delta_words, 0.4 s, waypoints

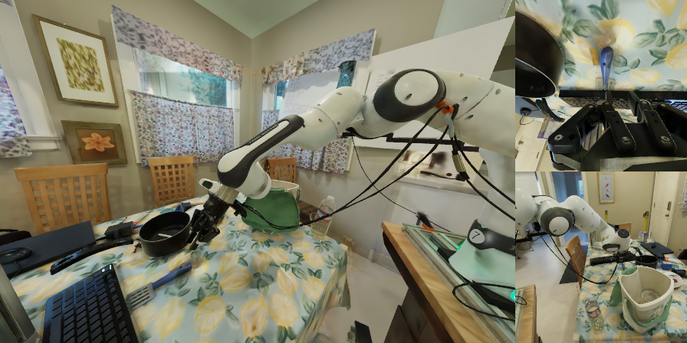R -199 353 391, -51 79 -35, 69 12 -72, 30. Camera 477, 1 26 97, 100 -4 0

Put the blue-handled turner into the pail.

R left 26 down 20 away 7 tipnear 1 tipleft 3 close 1
